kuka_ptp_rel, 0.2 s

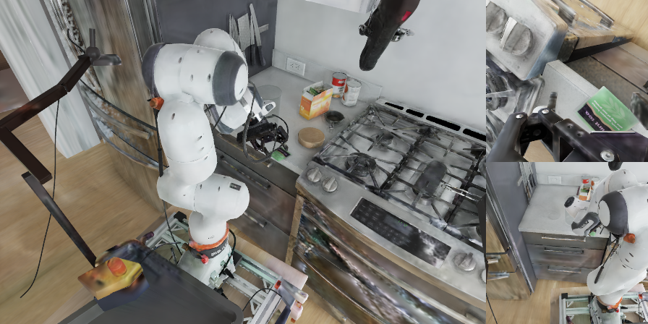R joints 17 -9 -3 -150 -49 133 33, 435 -4 55, 19 -53 -82, -24 79 -57, 82. Camera -374 -389 845, 60 41 -69, 56 -83 0

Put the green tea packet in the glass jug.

PTP_REL {A1 0.99, A2 0.85, A3 4.39, A4 -3.06, A5 -12.31, A6 -2.66, A7 9.17}
GRIP(82.3)
